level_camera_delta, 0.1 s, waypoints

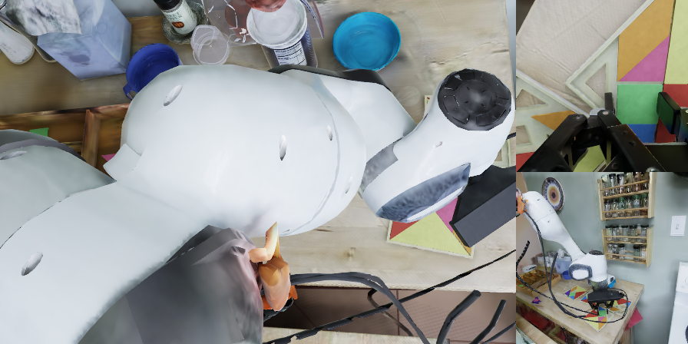R 99 839 219, 0 100 0, -85 0 -53, 46. Camera 856, -22 93 30, 97 23 0

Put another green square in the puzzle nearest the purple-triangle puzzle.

R495490499500501500514
